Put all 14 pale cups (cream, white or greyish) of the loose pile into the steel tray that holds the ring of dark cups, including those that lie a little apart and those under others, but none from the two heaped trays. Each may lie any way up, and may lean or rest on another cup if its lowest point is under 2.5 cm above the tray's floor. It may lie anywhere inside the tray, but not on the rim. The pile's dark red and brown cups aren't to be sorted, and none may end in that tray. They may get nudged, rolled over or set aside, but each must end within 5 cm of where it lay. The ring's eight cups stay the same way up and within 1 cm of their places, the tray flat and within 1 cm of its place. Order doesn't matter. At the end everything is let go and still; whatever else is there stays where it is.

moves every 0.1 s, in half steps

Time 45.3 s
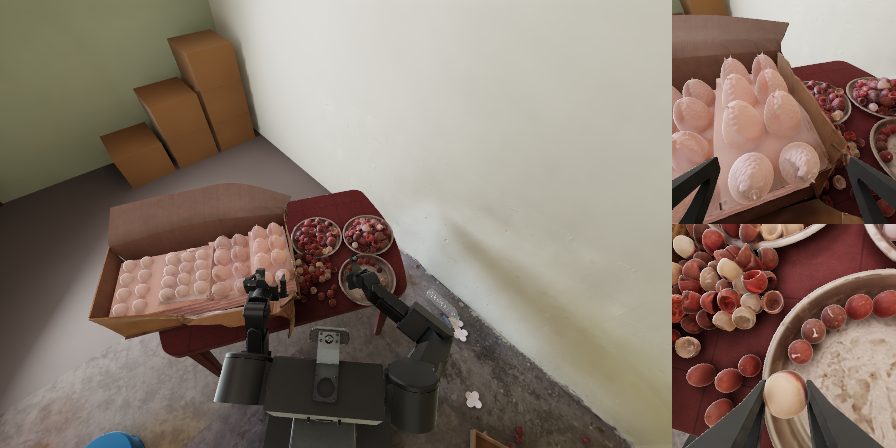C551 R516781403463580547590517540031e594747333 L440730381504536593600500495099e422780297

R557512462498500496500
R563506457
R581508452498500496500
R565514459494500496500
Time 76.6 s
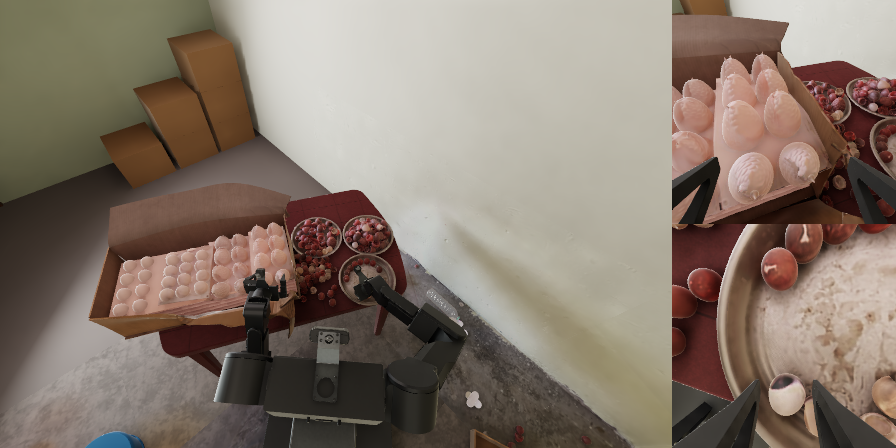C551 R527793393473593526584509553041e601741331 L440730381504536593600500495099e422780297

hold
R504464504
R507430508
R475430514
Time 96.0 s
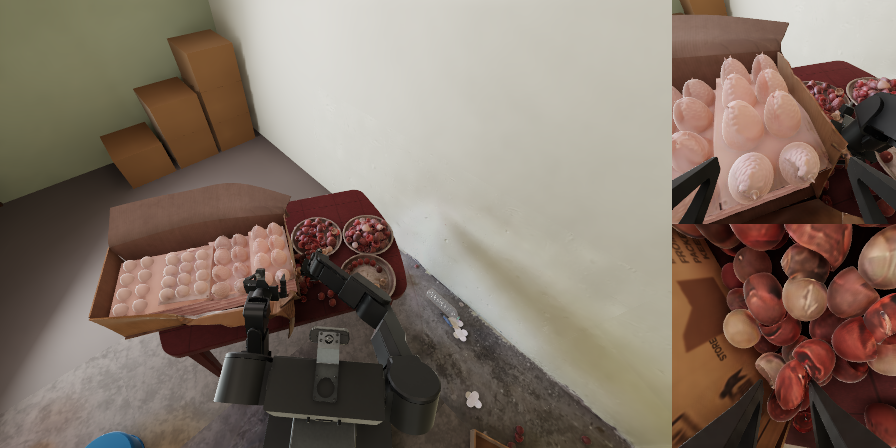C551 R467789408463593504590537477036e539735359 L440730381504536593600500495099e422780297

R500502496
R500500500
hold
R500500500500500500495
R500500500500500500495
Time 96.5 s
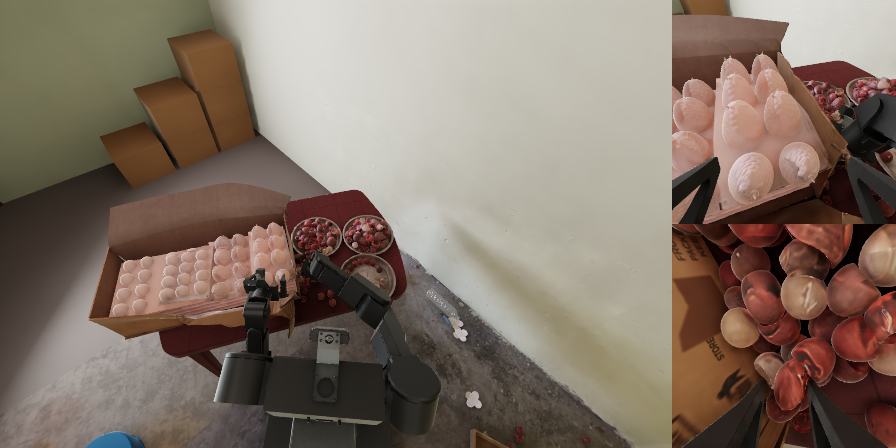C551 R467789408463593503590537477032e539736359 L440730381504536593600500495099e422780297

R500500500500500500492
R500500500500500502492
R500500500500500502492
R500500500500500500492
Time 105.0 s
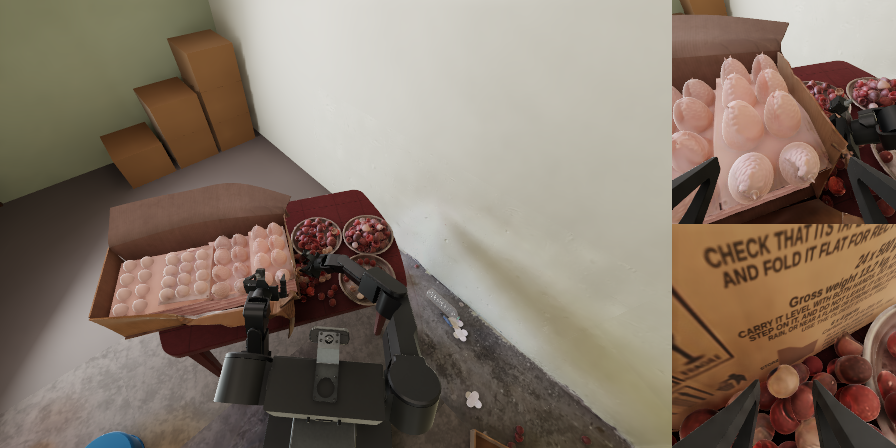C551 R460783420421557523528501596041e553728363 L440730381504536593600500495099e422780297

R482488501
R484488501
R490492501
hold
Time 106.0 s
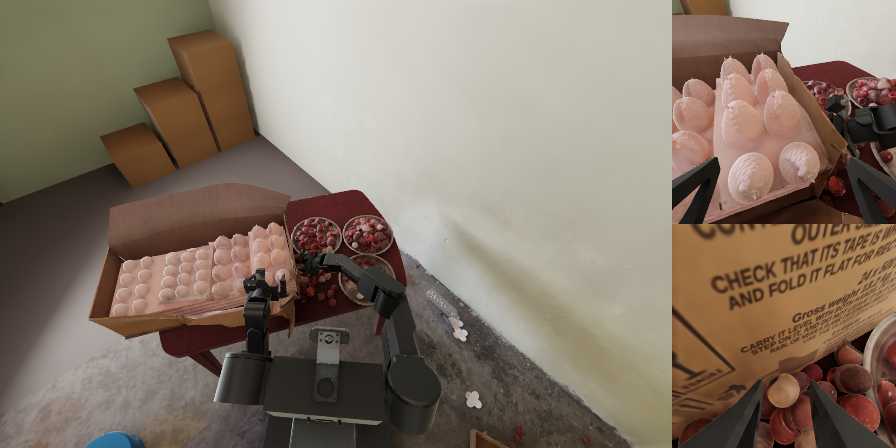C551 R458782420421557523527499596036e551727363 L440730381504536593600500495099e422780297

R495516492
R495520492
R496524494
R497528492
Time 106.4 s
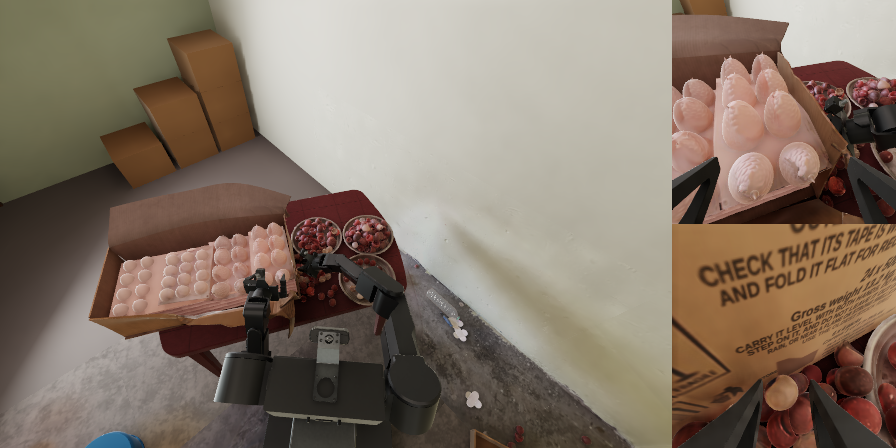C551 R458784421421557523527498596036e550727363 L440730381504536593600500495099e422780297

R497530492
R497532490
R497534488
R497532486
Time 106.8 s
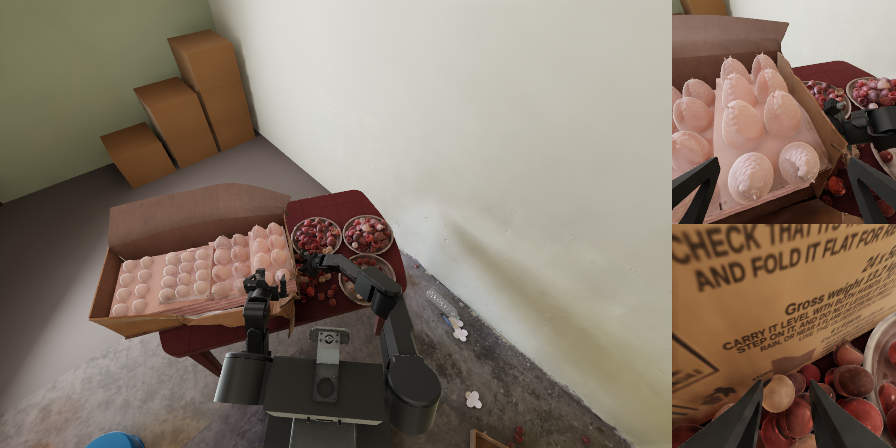C551 R458786421421556524527498596036e548727363 L440730381504536593600500495099e422780297

R497532486
R495532486
R495530486
R495530486
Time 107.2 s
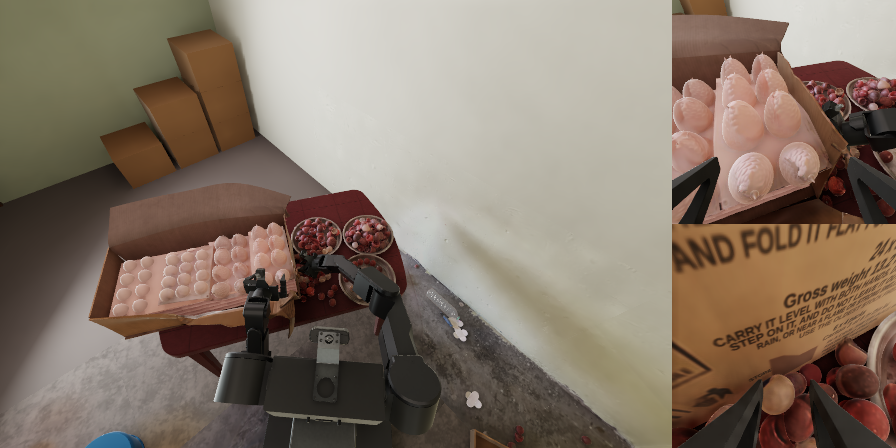C551 R457787422421556524527498596036e546727363 L440730381504536593600500495099e422780297

R495530486
R495530486
R497528484
R499526484
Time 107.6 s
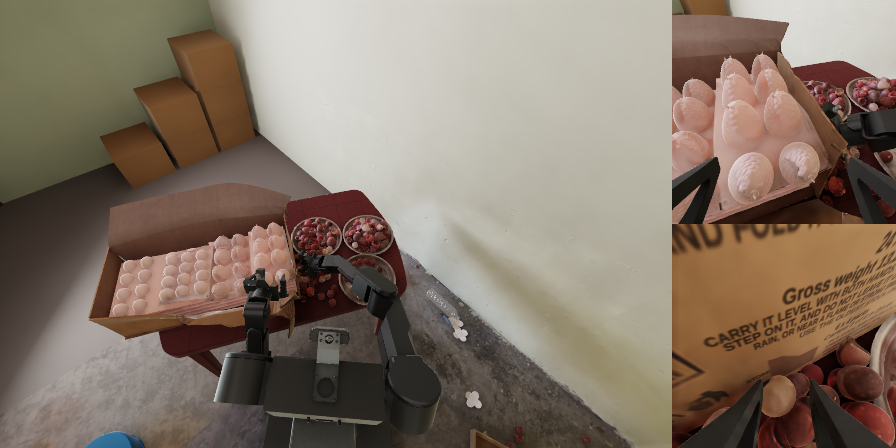C551 R457789422421556524527498596036e544728363 L440730381504536593600500495099e422780297

R499524484
R499522484
R499522484
R499518488
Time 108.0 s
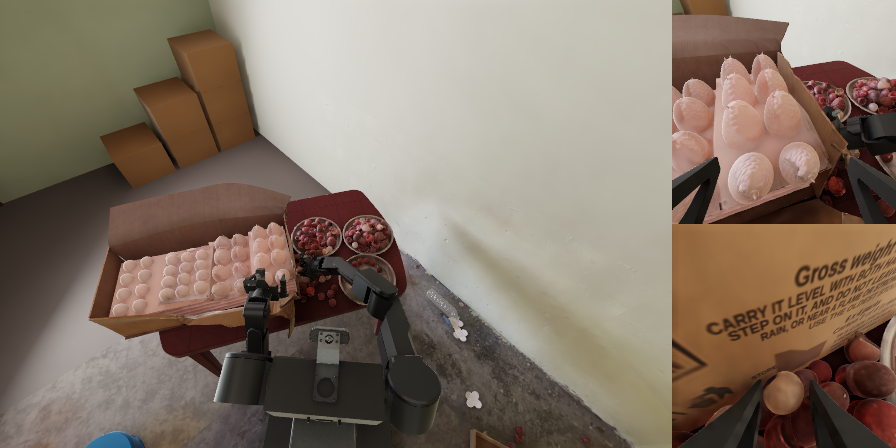C551 R457791421421557523527499596036e544729363 L440730381504536593600500495099e422780297

R500506496
hold
hold
R498500498500500500495
R498500498500500500495
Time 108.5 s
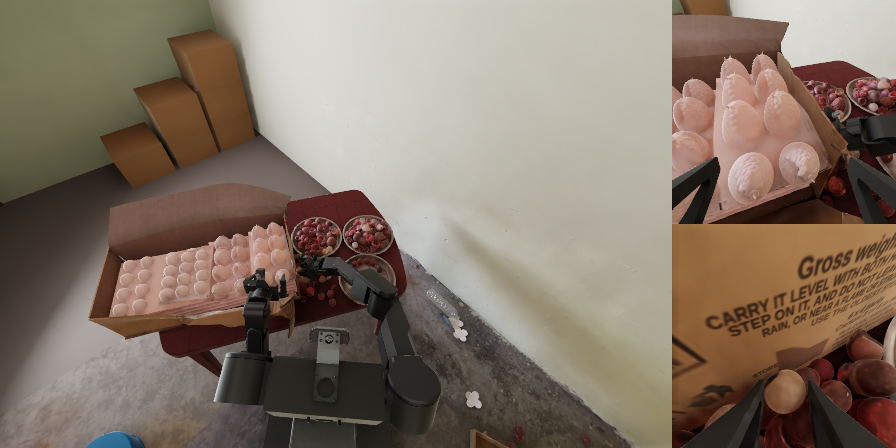C551 R457791420421557523527500596033e544729363 L440730381504536593600500495099e422780297

R498500498500498500492
R498500498500498500492
R500502500500500500492
R498500500500500500495
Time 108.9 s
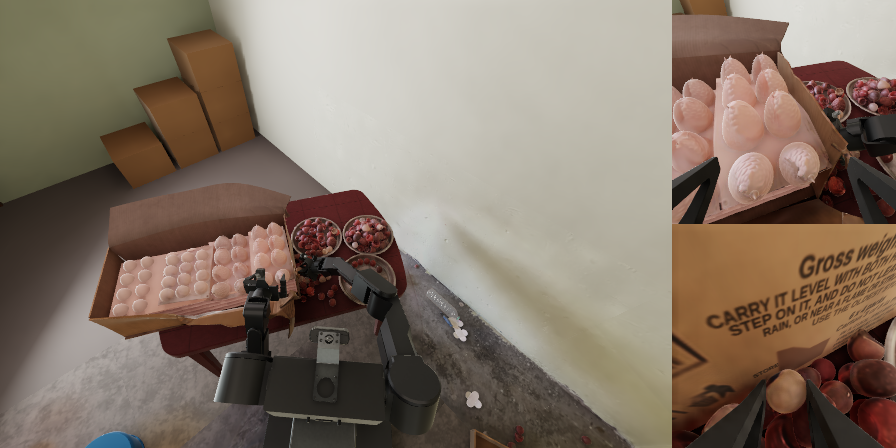C551 R457791420421557522527500596031e544729363 L440730381504536593600500495099e422780297

R498500500500500500506
R502486506
R507472512
R515440511
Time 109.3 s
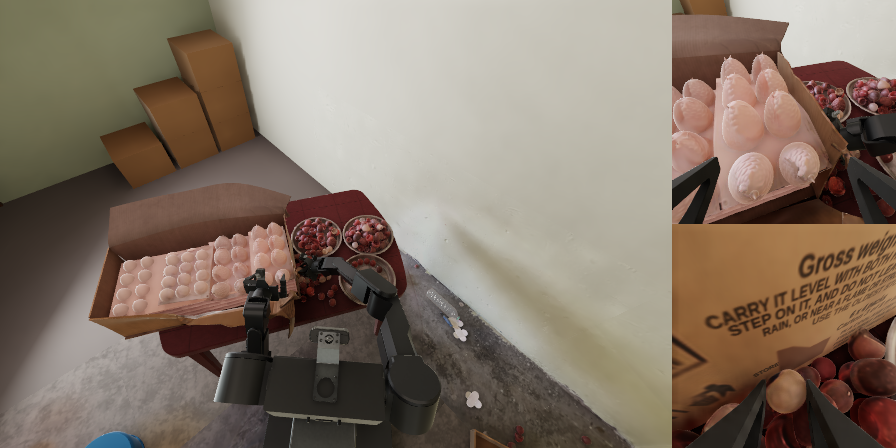C551 R457791420422559522527501596031e545729363 L440730381504536593600500495099e422780297

R527412512
R521420515506498506500
R516446521508500505500
R509472515
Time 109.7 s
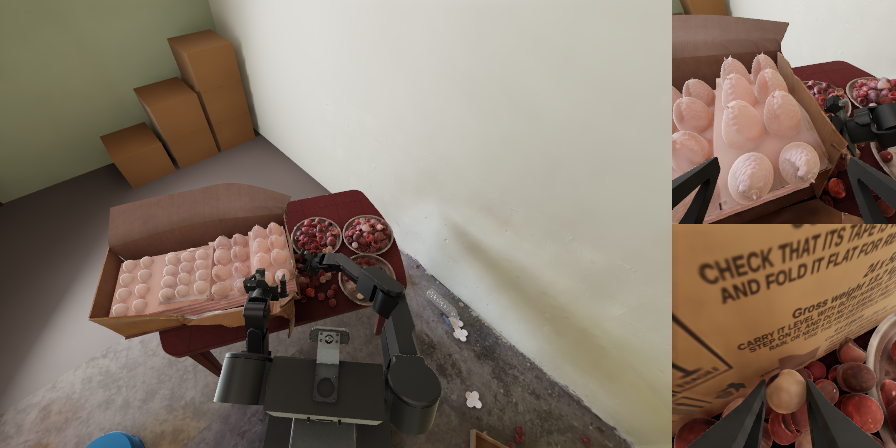C551 R458783420422559521526500596031e550727363 L440730381504536593600500495099e422780297

R509480509
R511480511
R511480511
R513484511
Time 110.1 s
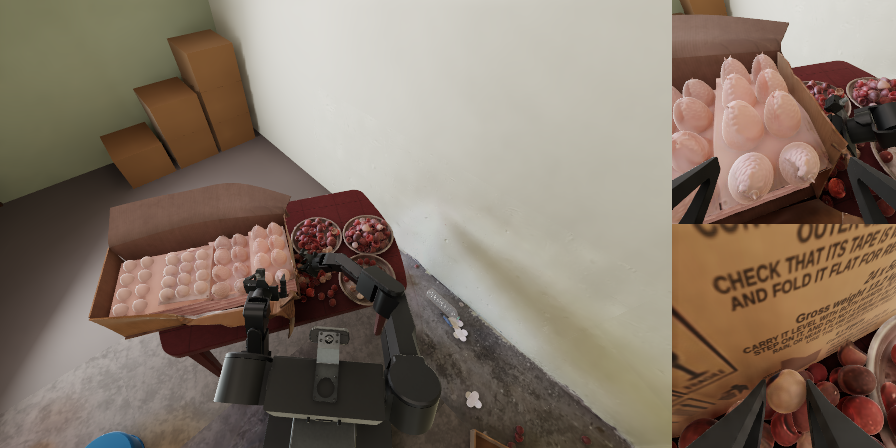C551 R459782420421558521526500597031e551727363 L440730381504536593600500495099e422780297

R513488511
R507490508
R500492502
R498496500
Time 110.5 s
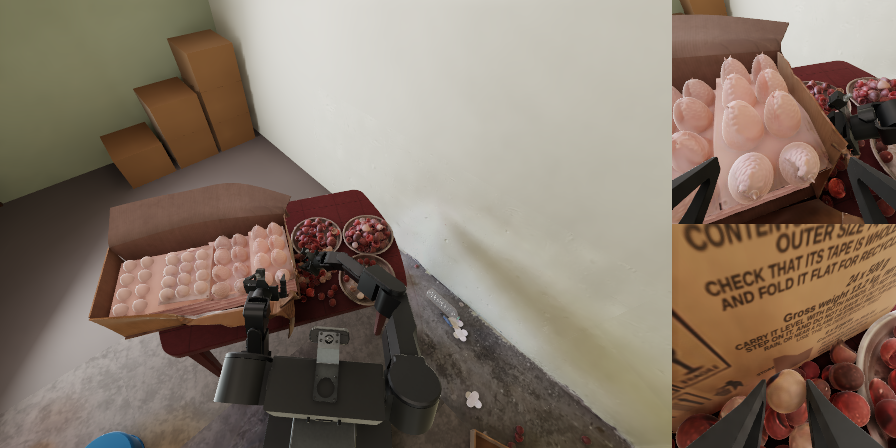C551 R460781421421558522527499596031e552726364 L440730381504536593600500495099e422780297

hold
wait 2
R532498498496504496500
R562496494494510494500
R580496492494512494500
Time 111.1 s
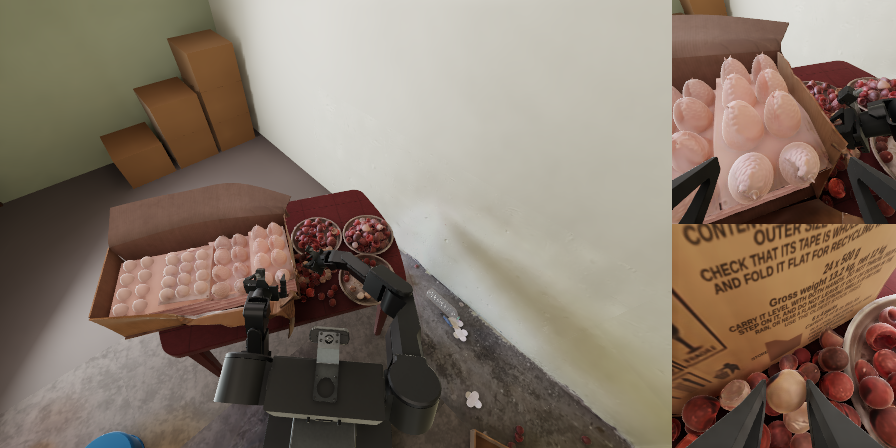C551 R468779422424560525532501595031e559726363 L440730381504536593600500495099e422780297

R545504487496504496500
R531510478494502498500
R540514473492506497500
R566516475492508495500
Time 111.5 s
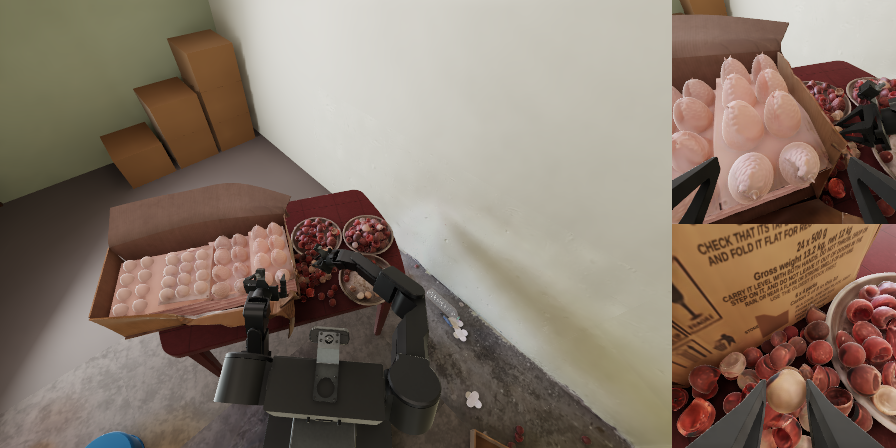C551 R478777421428563528537502593031e569726360 L440730381504536593600500495099e422780297

R555526482492506495500
R545522481492506497500e536526475
R544518475490508497500e540528471
R562520472490510497500
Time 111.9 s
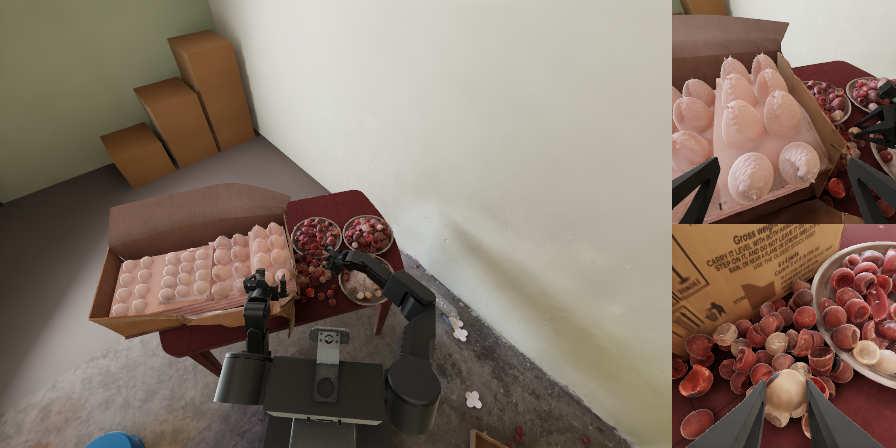C551 R489778420432567529543504590031e578727356 L440730381504536593600500495099e422780297

R553524482492506497500
R547520485494506496500
R549520479490508495500
R564520473490508495500
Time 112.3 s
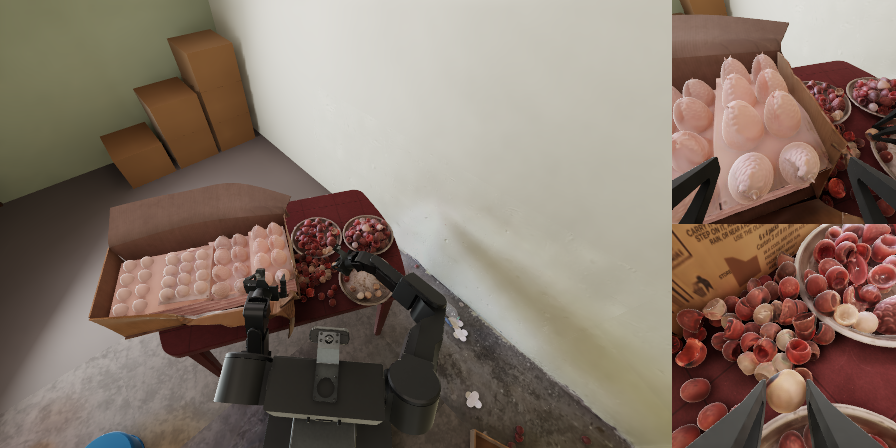C551 R501778419436571531548506587031e586727353 L440730381504536593600500495099e422780297

R553524482492508497500
R549524482492508497500
R548522477490506495500
R566522475489508493500e540514465
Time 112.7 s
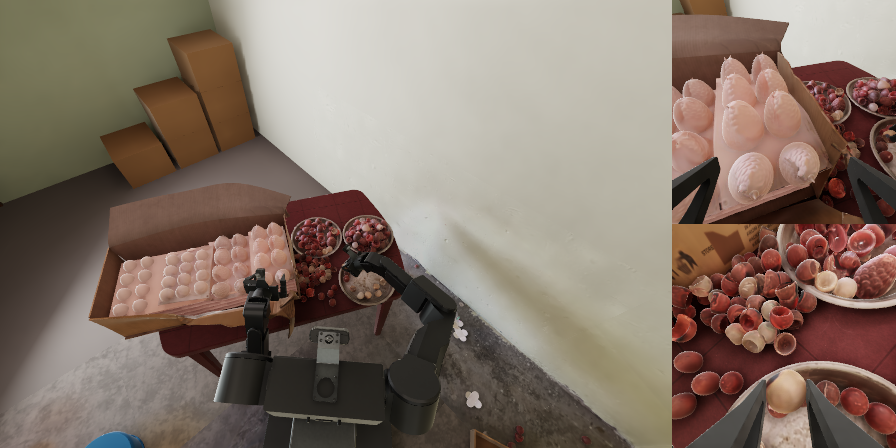C551 R512779418441574531554508584031e593726349 L440730381504536593600500495099e422780297

R551524484492508495500e528518470
R545524483492508497500
R551522478492508495500
R573522479492510495500
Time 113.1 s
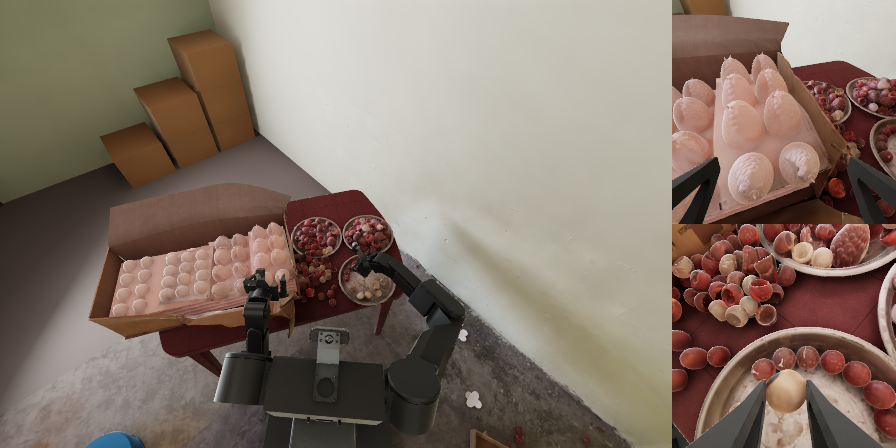C551 R523779417445577532559508580031e598726344 L440730381504536593600500495099e422780297

R555524482492508495500
R547524481490508495500
R548522477490508497500
R571524479490510495500
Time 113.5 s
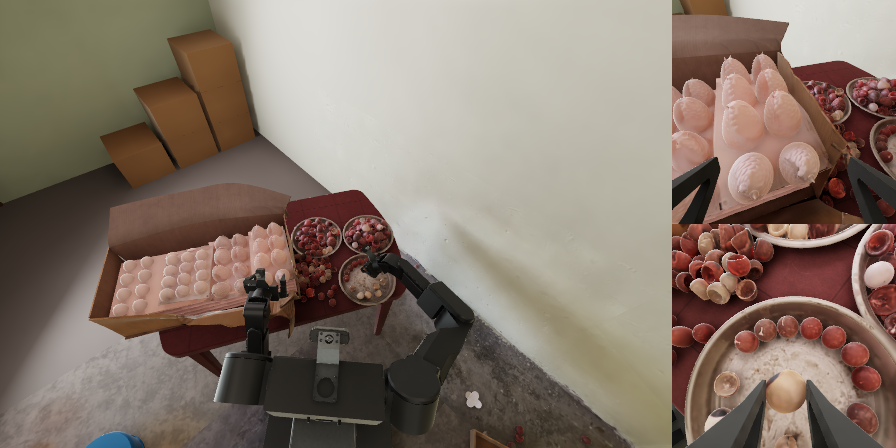C551 R535779416450580532564510576031e604724341 L440730381504536593600500495099e422780297

R557526484492508495500
R539538485494506494500e511518479
R531548484492506497500e503524484
R535556481490506497500
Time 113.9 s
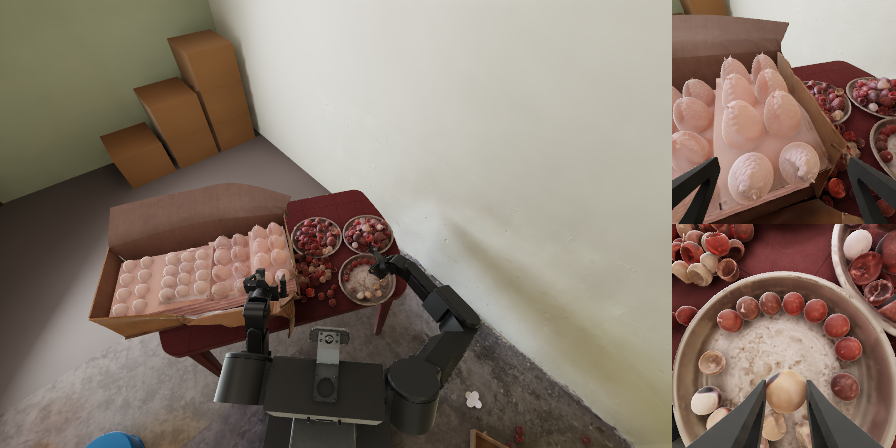C551 R542782415452582532567510574031e607724337 L440730381504536593600500495099e422780297

R541552485492506495500
R539544489494508494500
R525546488494504494500
R513550487494502496500
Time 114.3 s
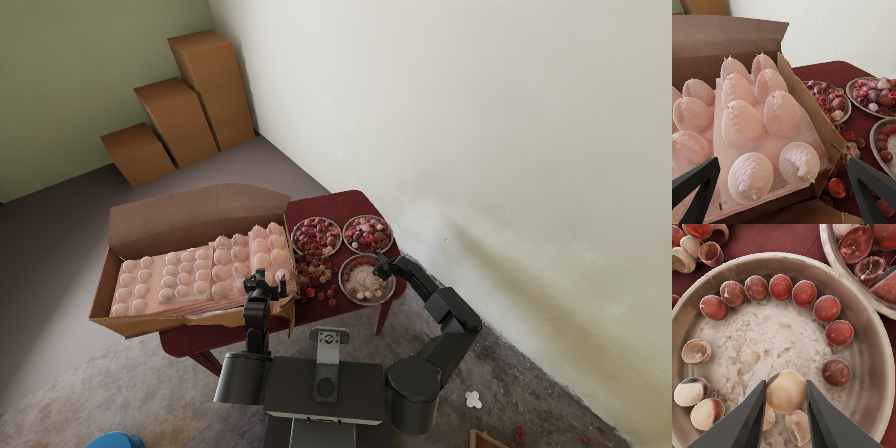C551 R546785415454583532569510571031e608725336 L440730381504536593600500495099e422780297

R509550487494502496500
R503550486494500496500
R501548486494500498500
R499548486494500498500
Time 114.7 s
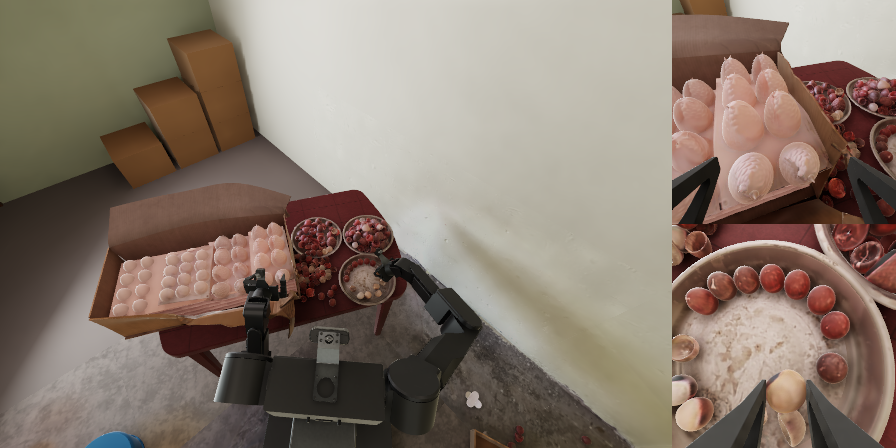C551 R549788415455583533570510571031e608725336 L440730381504536593600500495099e422780297

R495546486494500498500
R491540485494498498500
R487534485
R487532487
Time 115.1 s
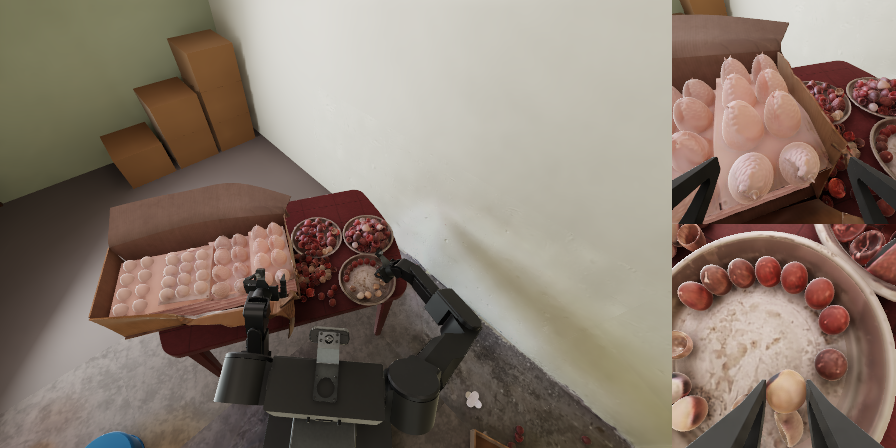C551 R549789415455583532570510570031e608726335 L440730381504536593600500495099e422780297

R487532487
R487532487
R489524489
R498512494
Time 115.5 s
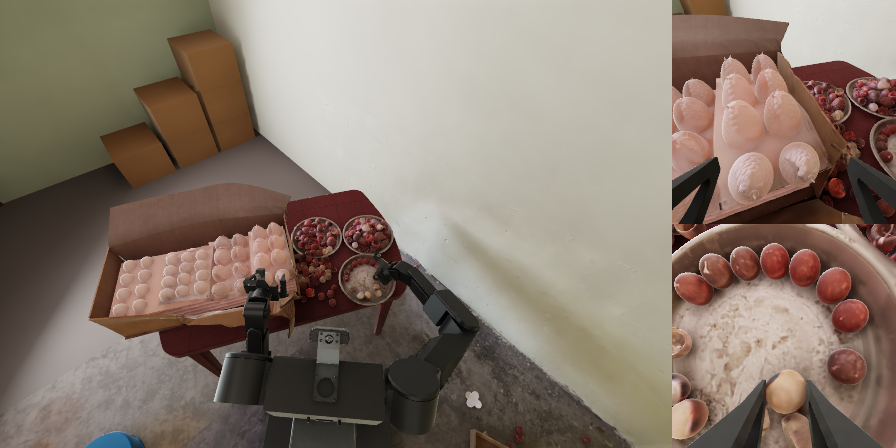C551 R548793413455584530570511571031e607727336 L440730381504536593600500495099e422780297

hold
hold
hold
R500502500500500500514
R500502500500500500510
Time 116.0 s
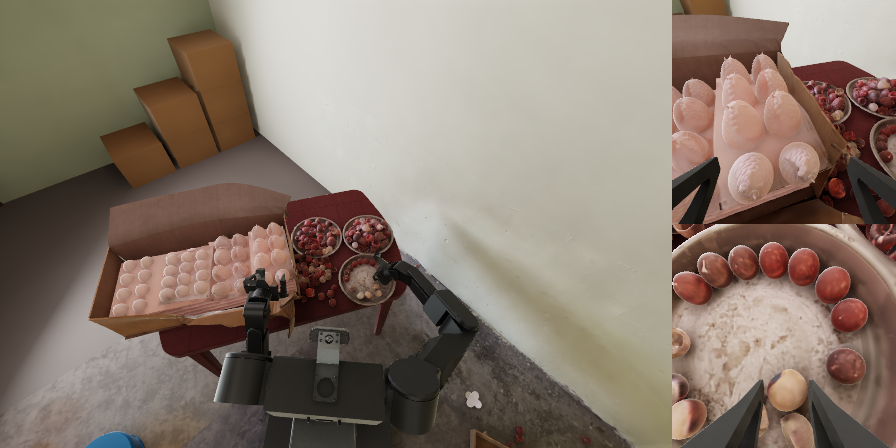C551 R548793413456584530570511571038e607727336 L440730381504536593600500495099e422780297

R500502500500500500506
hold
hold
hold
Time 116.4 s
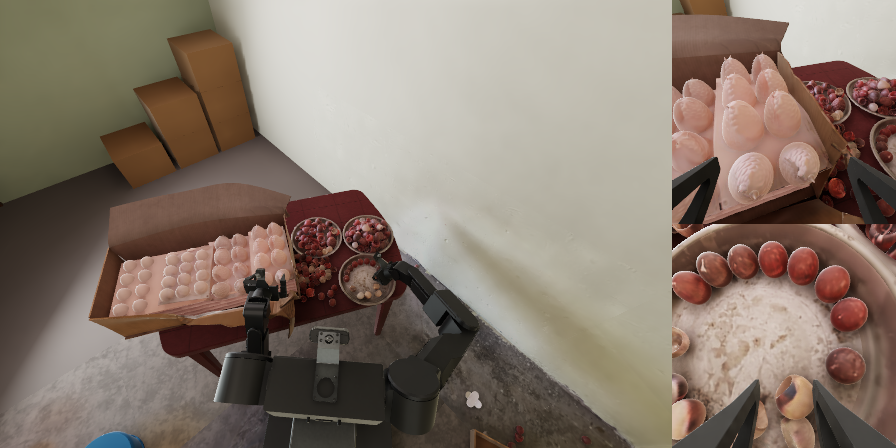C551 R548793413456584530570511571041e607727336 L440730381504536593600500495099e422780297

R504466504
R511432507
R479432510500502502500
R451434518504502500500
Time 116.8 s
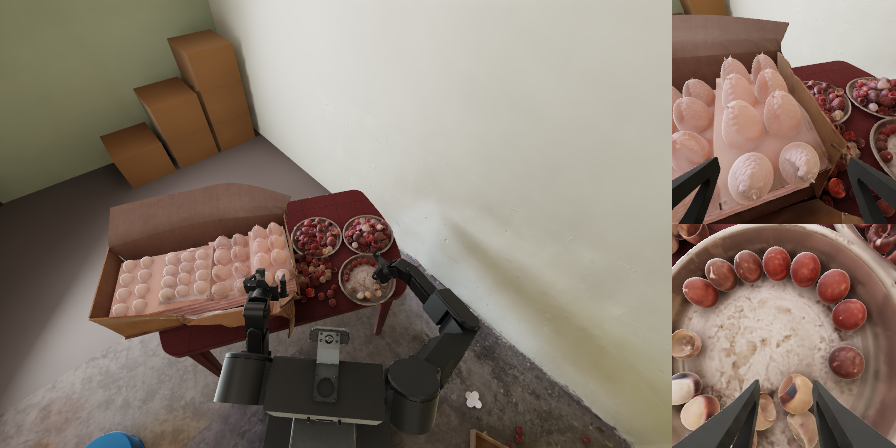C551 R547790413457586528571513569041e607726336 L440730381504536593600500495099e422780297

R427450511502498502500
R434464507502496506500
R428466505502496506500e473512518
R434470507498500502500
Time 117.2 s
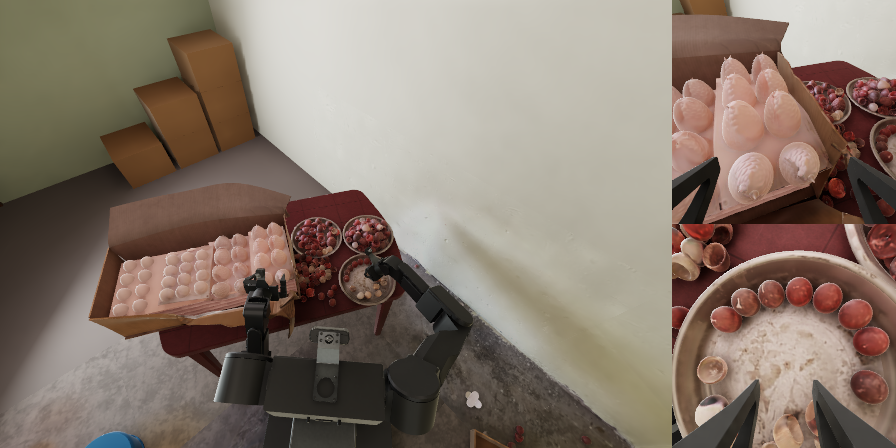C551 R537786414459587527573514567041e602728340 L440730381504536593600500495099e422780297

R414472504498498504500
R434480499500496504500
R440482498500496504500
R440486500498500500500
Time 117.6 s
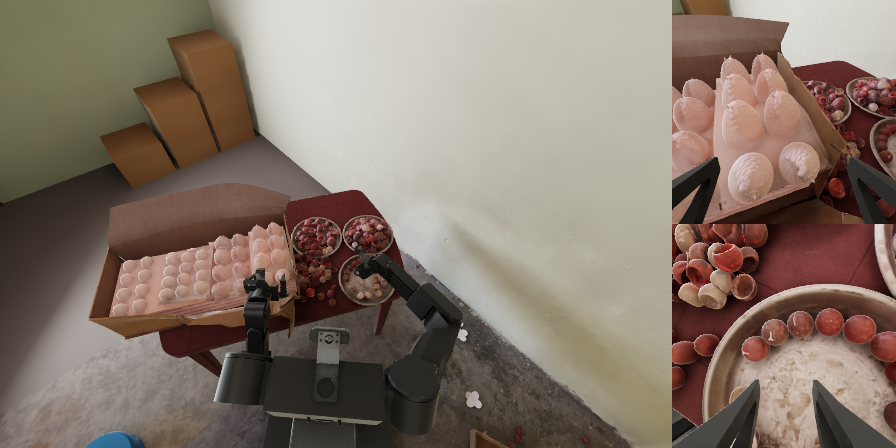C551 R525785414458587525574517565041e596731344 L440730381504536593600500495099e422780297

R418484500496498500500
R436482499
R446480504500496502500e467510516
R448480508498502500500e461510519
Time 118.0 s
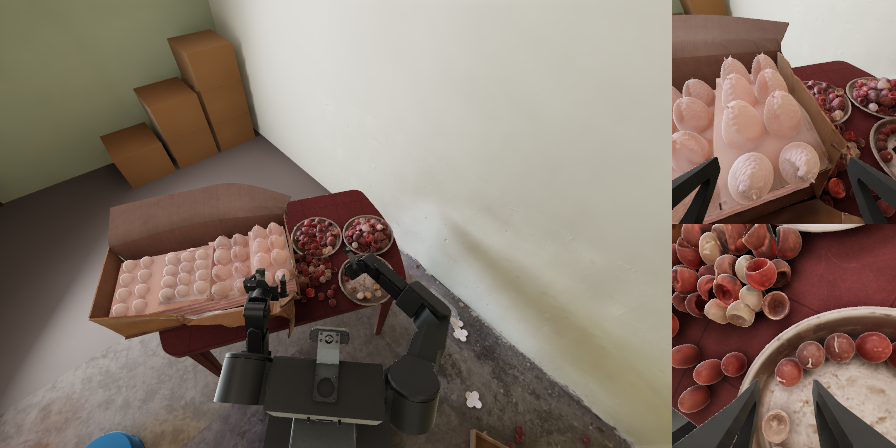C551 R513784413458588522573519565041e588733348 L440730381504536593600500495099e422780297

R430480507
R440488500
R468502502498500498500
R482512507
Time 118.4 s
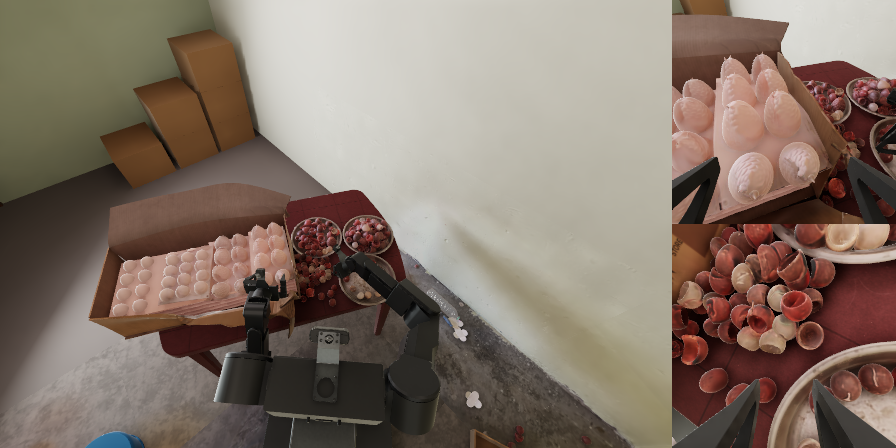C551 R502784413456588521573521565041e581735351 L440730381504536593600500495099e422780297

R480512507
R478506504498500500500
R486506503
R490506503
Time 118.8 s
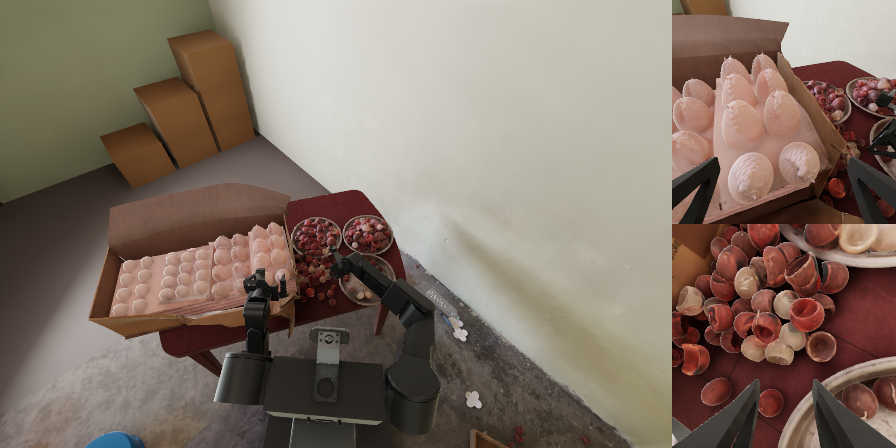C551 R498786413457588519573521565041e577736352 L440730381504536593600500495099e422780297

R490506503
R488506501
R486508501498502500500
R490508501
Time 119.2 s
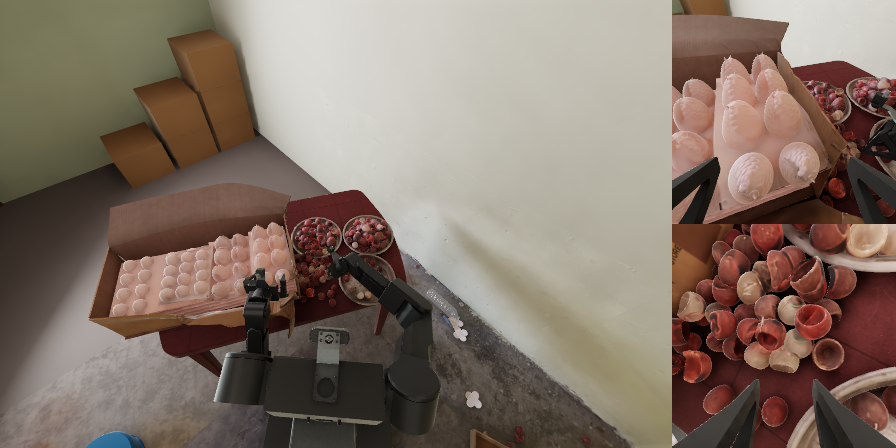C551 R496786414457588519573522565041e575736353 L440730381504536593600500495099e422780297

R496506500
hold
hold
hold
R500506498500500498495
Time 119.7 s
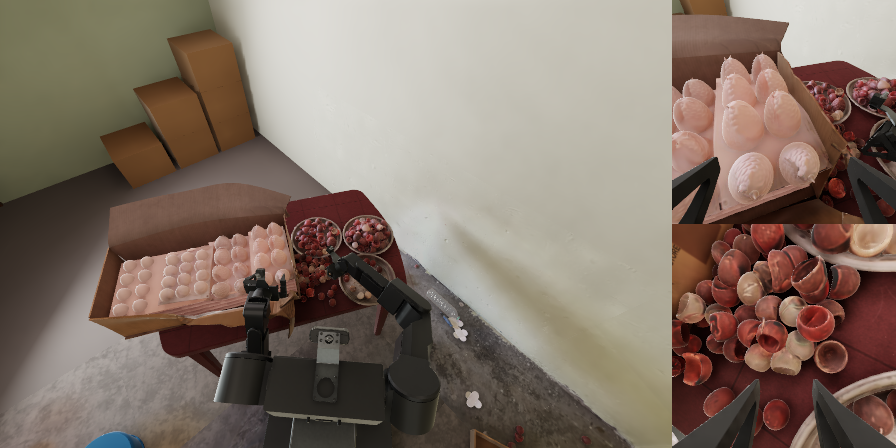C551 R495787414457588519573522564040e574737353 L440730381504536593600500495099e422780297

R498510498500500500495
R496514496
R496514496
R494512496
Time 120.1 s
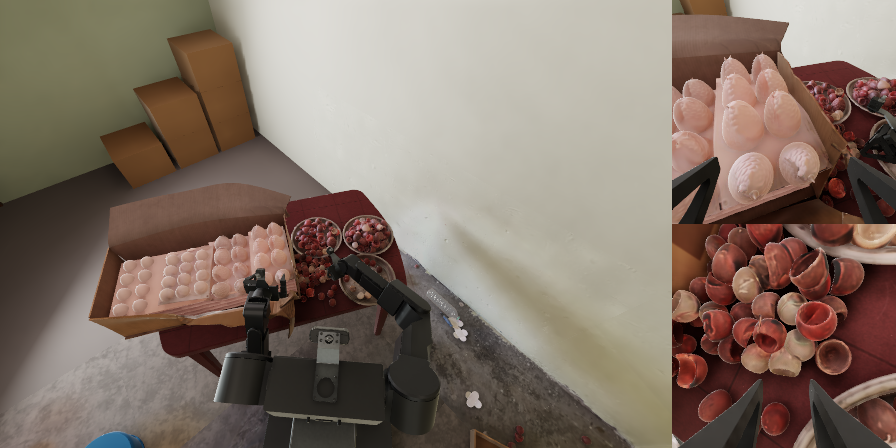C551 R495790413457588519574522564036e574738353 L440730381504536593600500495099e422780297

R494512498
R494514500
R494518498
R494518498
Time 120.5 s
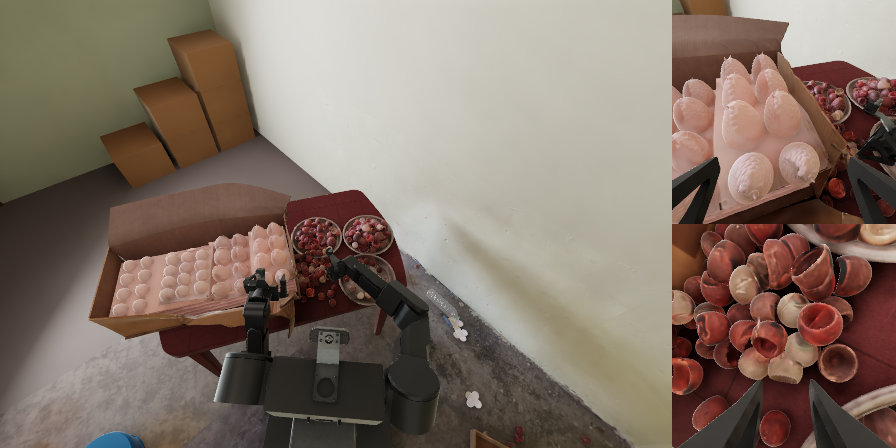C551 R494792413457588519574522564036e573738353 L440730381504536593600500495099e422780297

R494516498
R496512500
R496510500
R496510500
